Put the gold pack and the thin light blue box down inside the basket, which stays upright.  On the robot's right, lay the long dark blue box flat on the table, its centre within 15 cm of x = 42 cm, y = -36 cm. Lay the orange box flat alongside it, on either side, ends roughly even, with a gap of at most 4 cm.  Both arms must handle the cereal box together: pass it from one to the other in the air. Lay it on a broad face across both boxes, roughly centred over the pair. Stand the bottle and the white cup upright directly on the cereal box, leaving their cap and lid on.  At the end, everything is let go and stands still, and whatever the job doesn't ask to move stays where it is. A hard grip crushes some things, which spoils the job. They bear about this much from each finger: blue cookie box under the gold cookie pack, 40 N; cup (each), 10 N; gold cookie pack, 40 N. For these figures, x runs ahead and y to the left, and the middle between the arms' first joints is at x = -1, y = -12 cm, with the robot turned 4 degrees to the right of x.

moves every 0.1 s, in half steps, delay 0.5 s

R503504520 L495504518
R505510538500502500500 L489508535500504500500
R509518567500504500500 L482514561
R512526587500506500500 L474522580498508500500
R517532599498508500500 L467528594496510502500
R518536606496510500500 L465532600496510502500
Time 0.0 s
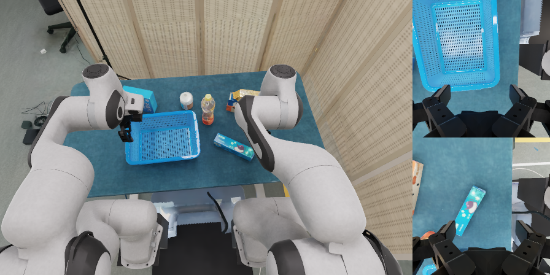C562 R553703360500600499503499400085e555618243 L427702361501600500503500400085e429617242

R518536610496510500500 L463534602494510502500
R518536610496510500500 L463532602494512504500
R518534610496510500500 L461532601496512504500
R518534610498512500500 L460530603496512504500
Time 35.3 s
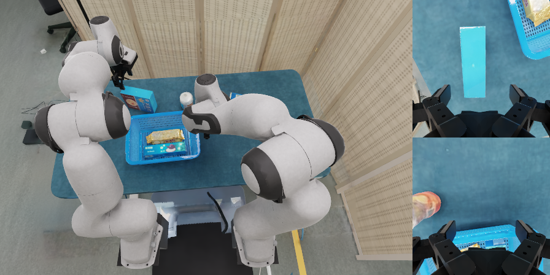C562 R503738383501600497499497400084e545612294 L404721440499600500475500403085e423625325

R579490550506506500500
R576490560506506500500
R573494565504506498500
R571498569504506498500
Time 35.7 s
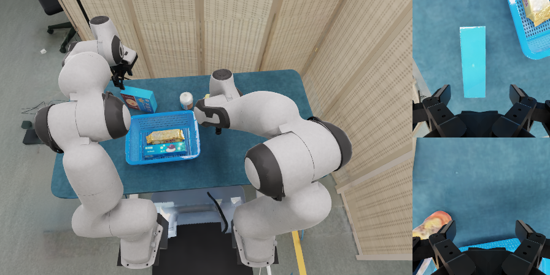C562 R515737387501600497495497400084e547611294 L404721440499600500475500403085e423625325

R569502571502506498500
R567502573
R567502575500504496500
R567500577498506496500
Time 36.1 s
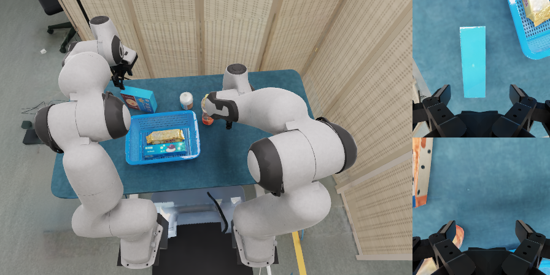C562 R528735395499600499491499400084e549612296 L404721440499600500475500403085e423625325

R567500579498506496500
R567500579498506496500
R567500579
R563500575500504496500
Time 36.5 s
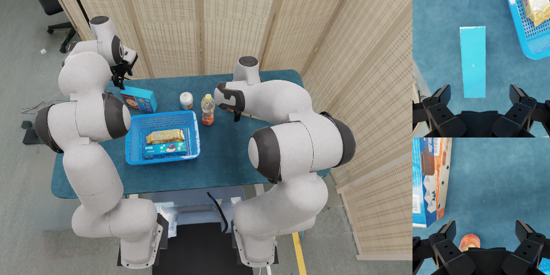C562 R538734404498600501488501401084e551613302 L404721440499600500475500403085e423625325

R561498573500504496500
R555498568500506496500
R550498562500506498500
R537498545
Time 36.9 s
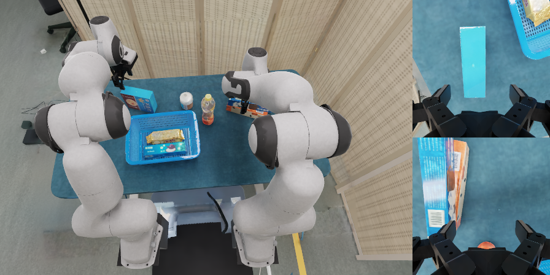C562 R546734414499600500485500401084e552616309 L404721440499600500475500403085e423625325

R531498538
R528498532498504498500
R524496530
R520496526
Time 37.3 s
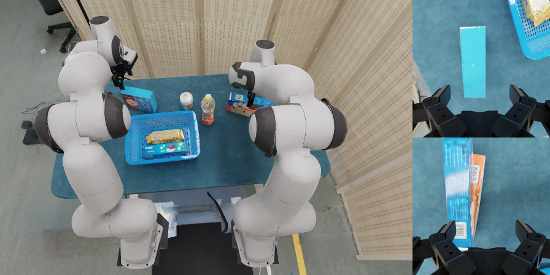C562 R554734424499600501482500402084e554619316 L404721440499600500475500403085e423625325

R519496521
R519496519500504498500
R519496519
R521496520
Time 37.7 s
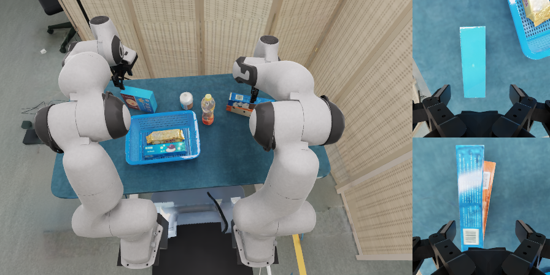C562 R560734430499600500480500402084e555622321 L404721440499600500475500403085e423625325

R521496520
R515496515
R511496511
R508496507
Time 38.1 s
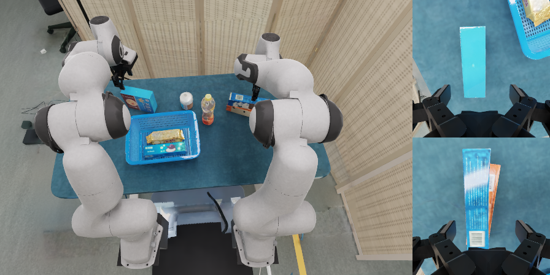C562 R561734433499600500479499402084e555624324 L404721440499600500475500403085e423625325

R508496505
R506496502
R506496502
R504496500
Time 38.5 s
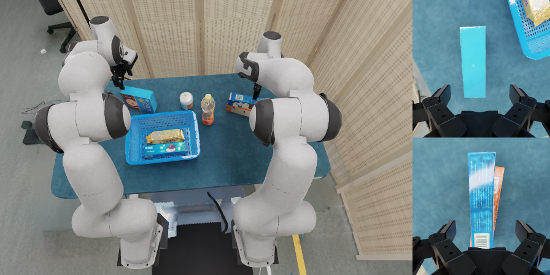C562 R563734435500600500478499402084e556625325 L404721440499600500475500403085e423625325

hold
hold
hold
hold
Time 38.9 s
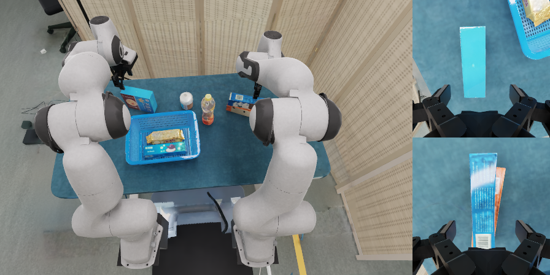C562 R564734436500600500478500402084e556625326 L404721440499600500475500403085e423625325

R496518500
R496536504
R496560506
R495576510
R493584516504498500500
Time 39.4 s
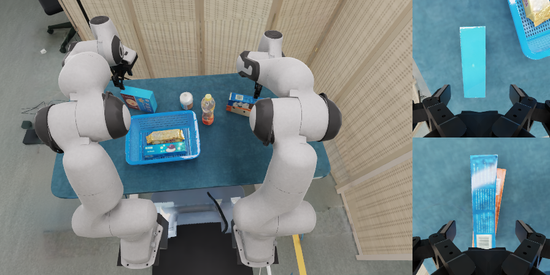C562 R564733436500600500478500402084e556625326 L404721440499600500475500403085e423625325

R493588516
R495586514
R495584512
R497568508
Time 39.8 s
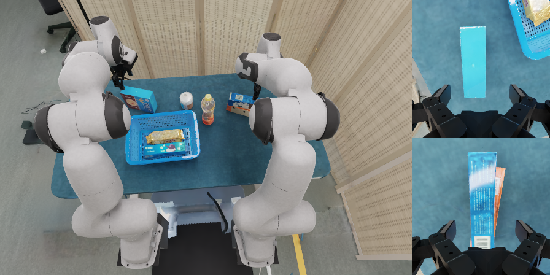C562 R563737435500600498478498402084e556626328 L404721440499600500475500403085e423625325

R498552506506500500500
R496532504506500500460
R496518502506500500460
R496508502506500500460
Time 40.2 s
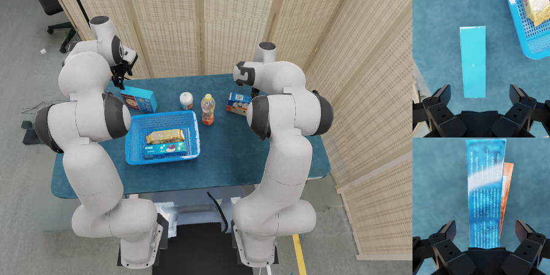C562 R563750436500600498479498402084e555631333 L404721440499600500475500403085e423625325

R498504502506500500460
R498504502506500500462
R498504500506500500471
R498506500506500502479
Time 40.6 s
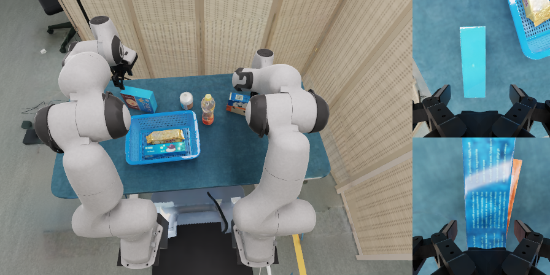C562 R563758436501600497479498402076e555634337 L404721440499600500475500403085e423625325

R498506500506500502480
R498488500506500502480
R498472500
R498446498
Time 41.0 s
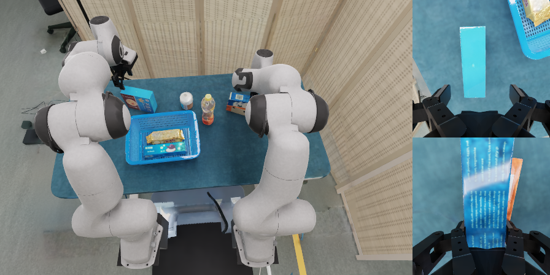C562 R563758437501600498480498402044e555634337 L404721440499600500475500403085e423625325

R498420494
R497408490
R497406484
R497430482
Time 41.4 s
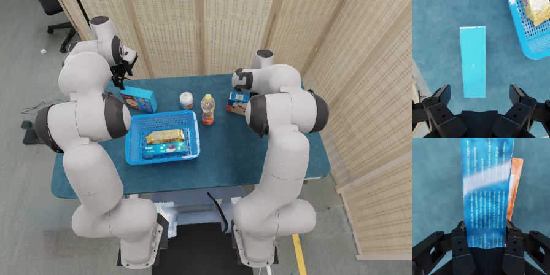C562 R563758437501600498480499402044e555634336 L404721440499600500475500403085e423625325

R497456480
R499476480
R499488480
R499490480
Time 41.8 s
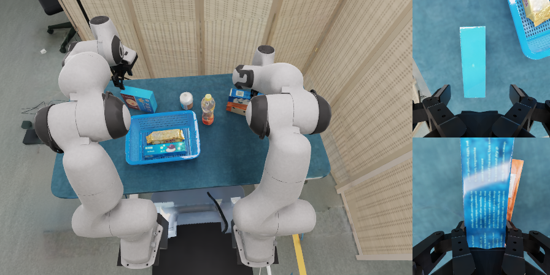C562 R563751439501600501480501402044e555632334 L404721440499600500475500403085e423625325

R499488482
R499486486
R499486490
R498488494
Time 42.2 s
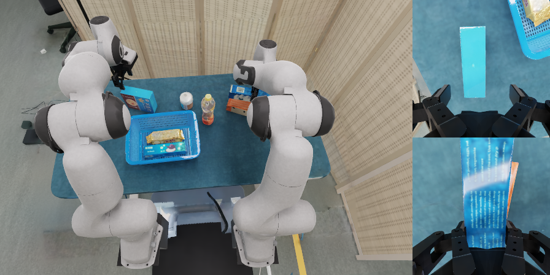C562 R563745439501600502480502402044e555629331 L404721440499600500475500403085e423625325

R498494496
hold
R498504500
R498506502
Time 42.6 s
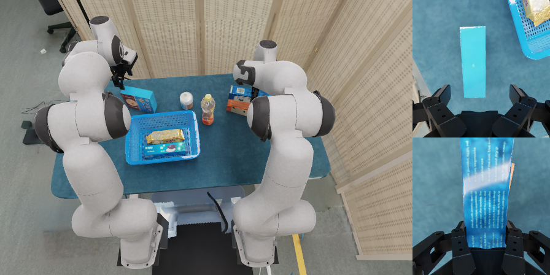C562 R563745437500600500480500402044e555629331 L404721440499600500475500403085e423625325

R498504504
R500502504
R500502504
R502502504
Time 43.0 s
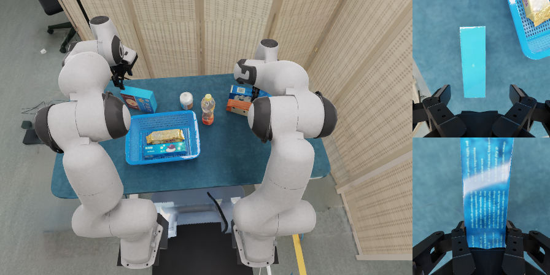C562 R563743436500600500480500402044e555628329 L404721440499600500475500403085e423625325

R502502504
R502502504
R500502506
R500502506
R500502506
R495502484500514498490
R491502461500528498490
R485504435500544498490
R478500414502552498490
R475494400502556498490
R476488392502558498490
R478488390502560498490
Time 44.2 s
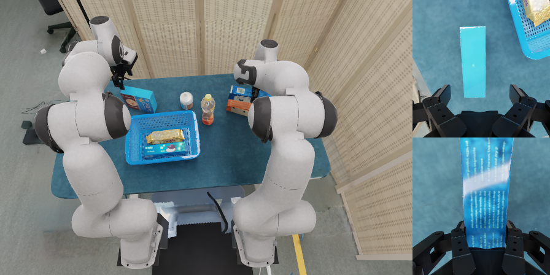C562 R562743435500600500479500402044e556628329 L404721440499600500475500403085e423625325

R480488392504560498490
R482492394504560498490
R480494394504560498490
R479498396504560498490
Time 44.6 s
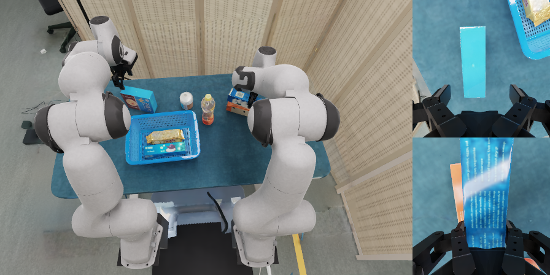C562 R559746426499600499456498410044e554624324 L404721440499600500475500403085e423625325

R479500398504560498490
R481506404504560496490
R483510409502560496490
R487528423502560496490
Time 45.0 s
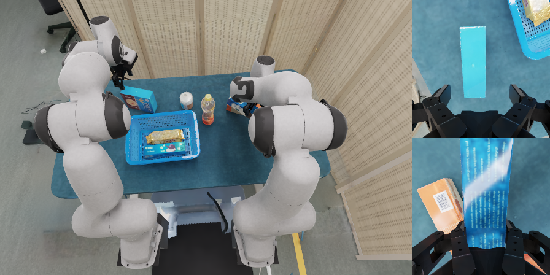C562 R556746412499600498433498426044e553618315 L404721440499600500475500403085e423625325

R492546437504558496490
R497564456504558496490
R500578470502558496490
R501586484502546496490
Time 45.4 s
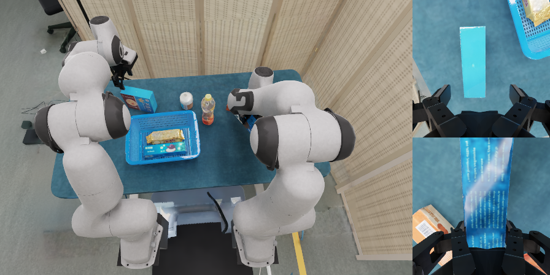C562 R553747401499600498416498445044e553615307 L404721440499600500475500403085e423625325

R500592494502534498490
R500580500500520498490
R500564504500514498490
R498544506500508498517
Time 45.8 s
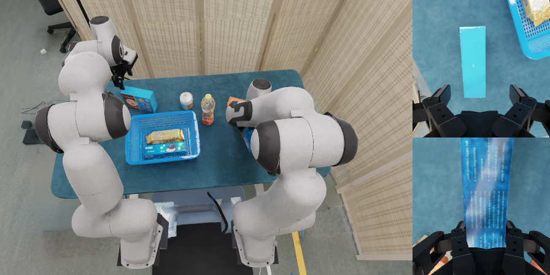C562 R551754391499600499403499475044e553614305 L404721440499600500475500403085e423625325

R495528508502508498517
R495516512502506498517
R493510512502506498510
R493482510
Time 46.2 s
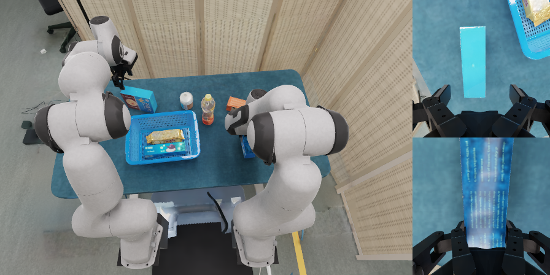C562 R552765388499600499401499489044e552617312 L404721440499600500475500403085e423625325

R493456508
R496414504
R498378498
R500368494
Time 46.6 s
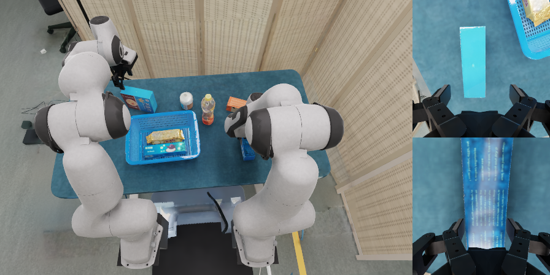C562 R552769388500600499400500490061e551618315 L404721440499600500475500403085e423625325

R501372490
R501414488
R501454486
R503486486496504496500
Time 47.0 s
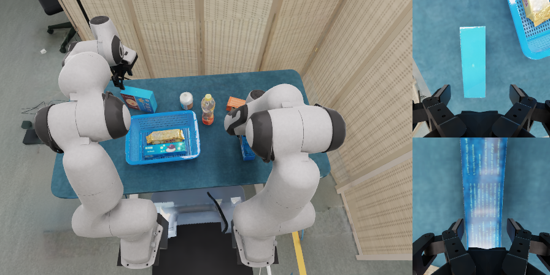C562 R551766389499600500400499491062e551618313 L404721440499600500475500403085e423625325

R503504484496504496500
R503508486496504496500
R503506488
R500502494
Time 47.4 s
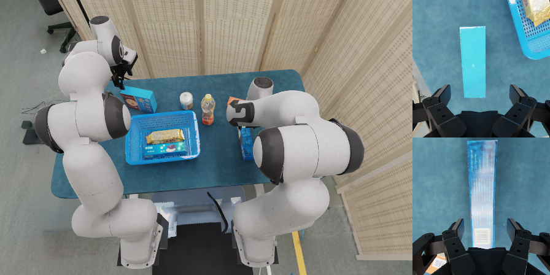C562 R551746391499600502400499491062e553612298 L404721440499600500475500403085e423625325

hold
hold
hold
hold
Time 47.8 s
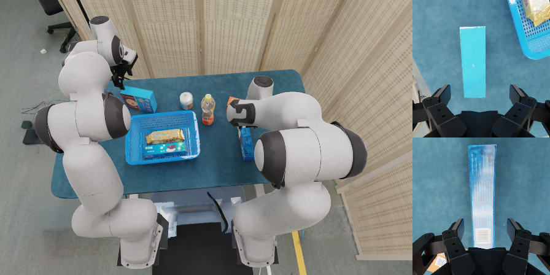C562 R551745389500600501400500492062e554612296 L404721440499600500475500403085e423625325

R501498520500488500523
R501498540500476500523
R499500566500462500520
R502502586498452500511
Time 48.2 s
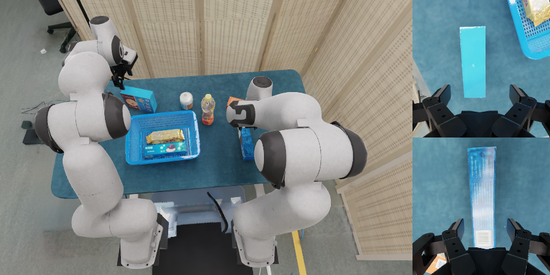C562 R551746389500600500400500493062e554612296 L404721440499600500475500403085e423625325

R501508600498448500500
R500514606498446502500
R498516608496446502500
R498518608496446502500
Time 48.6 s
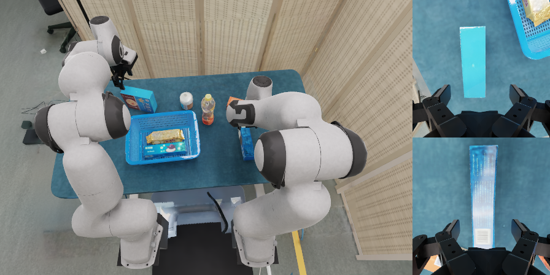C562 R551745390501600501401501488078e553612297 L404721440499600500475500403085e423625325

R496516608496446504500
R496516606498444504500
R495514602498444506500
R493514598498444506500
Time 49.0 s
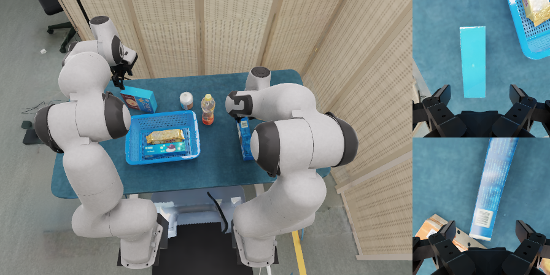C562 R551744402502600502407502465085e552614304 L404721440499600500475500403085e423625325

R493514592496446506500
R492512584496448506500
R491512566498460506500
R492512558497464508500
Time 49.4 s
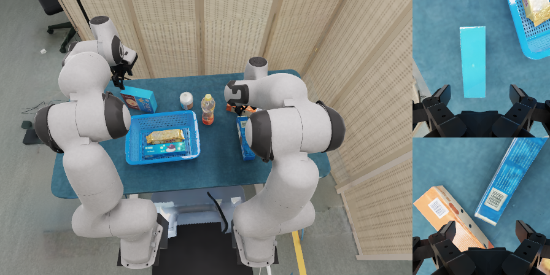C562 R552744415503600501419503441085e551618314 L404721440499600500475500403085e423625325

R494510550498464506500
R495508546498466506500
R495508542500472506500
R495508538500474506500
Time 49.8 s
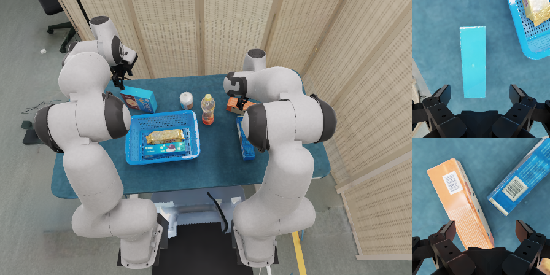C562 R552745425503600501436503423085e551623322 L404721440499600500475500403085e423625325

R495508536500474506500
R495508536498472506500
R495506536498472506500
R496506534498474506500
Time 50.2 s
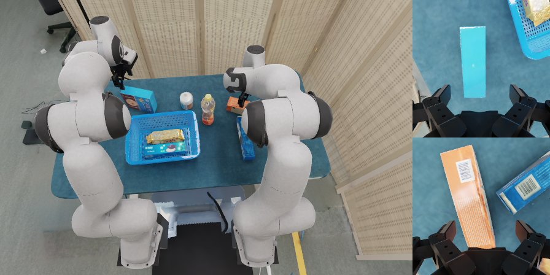C562 R552745430503600500447502415085e551625326 L404721440499600500475500403085e423625325

R496508528500482506500
R496508522500486504500
R497508518500490504500
R497506516500492504500
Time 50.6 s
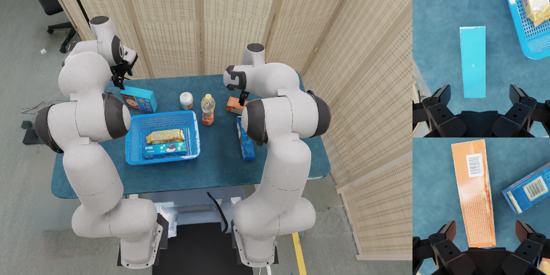C562 R551745433503600501456502410085e551627328 L404721440499600500475500403085e423625325

R497504516500492504500
R499504514500494504500
R499504510
R498504506
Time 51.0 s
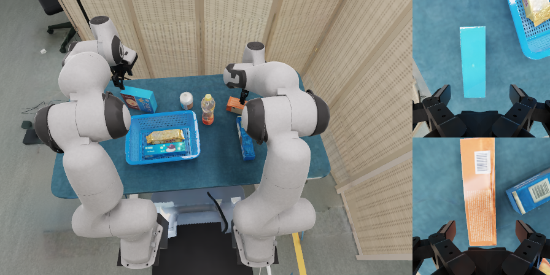C562 R551746435502600500463501407085e551628330 L404721440499600500475500403085e423625325

R496502502
R496500498
R496498498
R498496498
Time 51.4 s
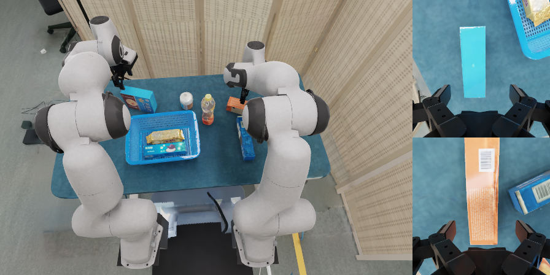C562 R551746437501600500466501406085e552629331 L404721440499600500475500403085e423625325

R498498498
R498498496
R500498496
R500498496
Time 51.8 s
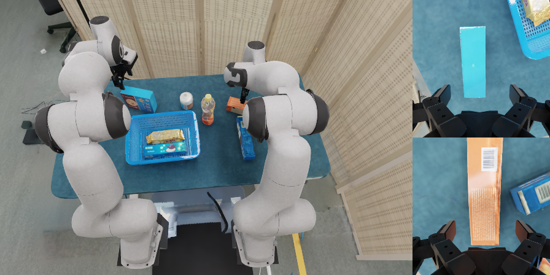C562 R551747438501600500467500406085e552630332 L404721440499600500475500403085e423625325

R500498496
R500514498
R498532502
R496554504
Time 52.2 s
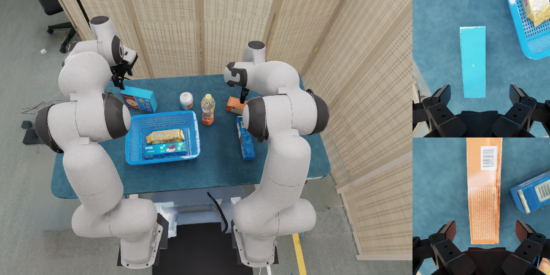C562 R551747438500600500467500406085e552630332 L404721440499600500475500403085e423625325

R495574508
R493584516
R493588520
R493588520
R494584522
R495570520
R495556520
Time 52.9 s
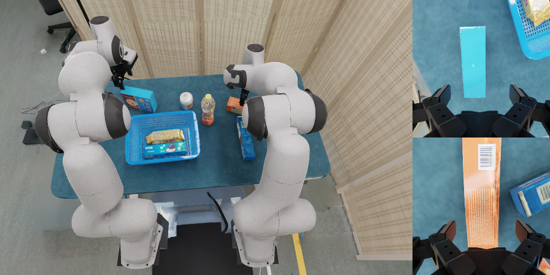C562 R551751437500600498466499406085e552631333 L404721440499600500475500403085e423625325

R495538518506498500460
R495524516506498500460
R495514514506500500460
R495508514506500500469
